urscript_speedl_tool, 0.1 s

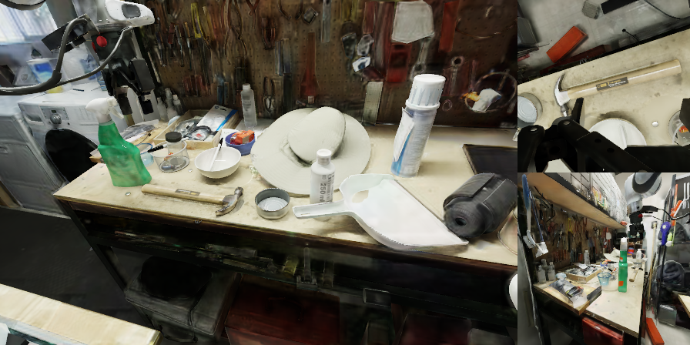R -284 190 533, 8 98 -20, -81 18 56, 88. Camera 441, -5 57 82, 100 8 0

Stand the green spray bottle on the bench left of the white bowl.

speedl(in_tool([0.023, 0.113, -0.062, -0.12, 0.00, 0.68]), a=5)
rq_move(0)
